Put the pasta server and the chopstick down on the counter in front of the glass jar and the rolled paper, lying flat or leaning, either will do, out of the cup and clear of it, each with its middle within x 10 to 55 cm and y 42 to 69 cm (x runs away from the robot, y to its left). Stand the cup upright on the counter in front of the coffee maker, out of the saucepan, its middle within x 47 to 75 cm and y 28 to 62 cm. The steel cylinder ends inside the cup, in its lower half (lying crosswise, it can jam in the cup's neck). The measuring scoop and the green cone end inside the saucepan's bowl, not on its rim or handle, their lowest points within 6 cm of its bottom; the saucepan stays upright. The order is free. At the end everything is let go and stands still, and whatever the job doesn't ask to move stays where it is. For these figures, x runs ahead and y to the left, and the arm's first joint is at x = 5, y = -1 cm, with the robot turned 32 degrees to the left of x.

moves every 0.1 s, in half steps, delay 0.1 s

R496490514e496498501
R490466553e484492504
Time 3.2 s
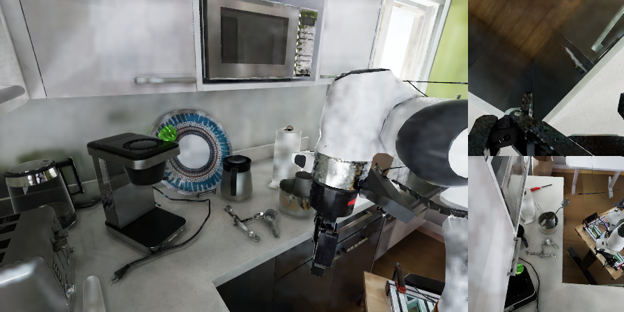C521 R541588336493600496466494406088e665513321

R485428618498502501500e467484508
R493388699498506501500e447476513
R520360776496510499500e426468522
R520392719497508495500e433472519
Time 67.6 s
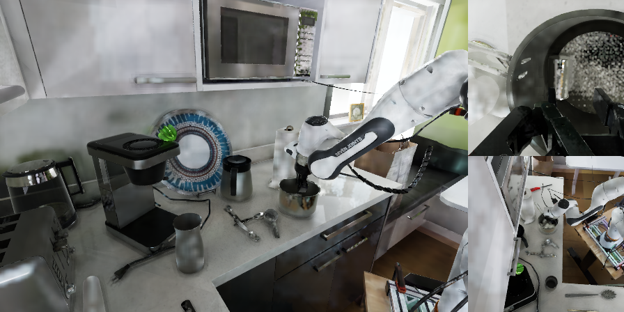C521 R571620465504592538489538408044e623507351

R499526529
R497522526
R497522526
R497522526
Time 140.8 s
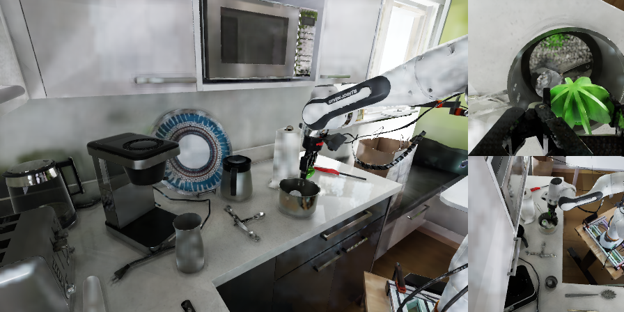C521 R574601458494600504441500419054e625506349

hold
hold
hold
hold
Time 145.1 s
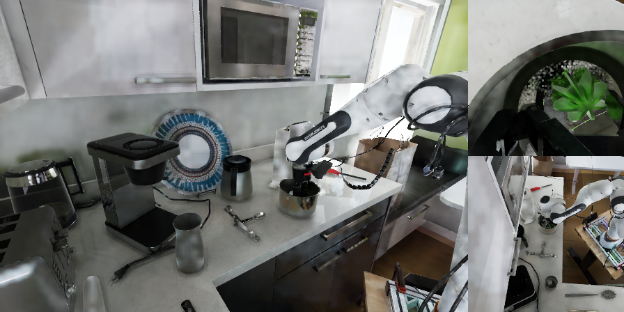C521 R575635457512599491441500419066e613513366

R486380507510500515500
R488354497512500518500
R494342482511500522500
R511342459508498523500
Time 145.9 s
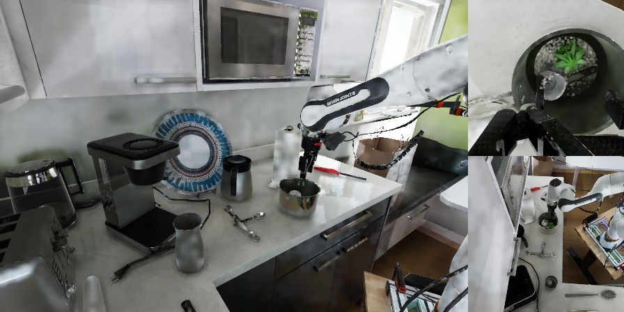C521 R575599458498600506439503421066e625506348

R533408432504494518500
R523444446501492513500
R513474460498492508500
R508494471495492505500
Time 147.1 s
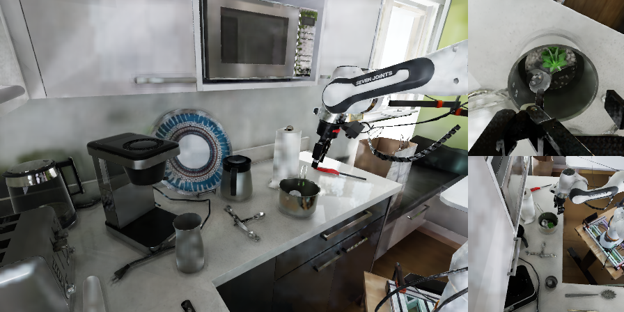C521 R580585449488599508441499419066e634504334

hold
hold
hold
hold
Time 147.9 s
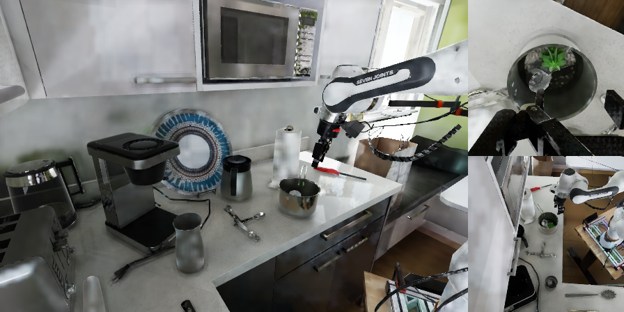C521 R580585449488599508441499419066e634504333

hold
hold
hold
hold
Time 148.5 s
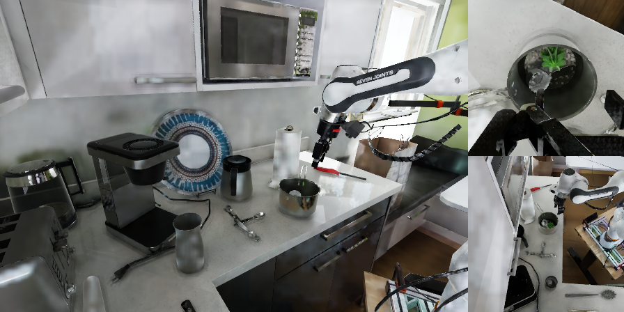C521 R580585449488599508441499419066e634504333

done
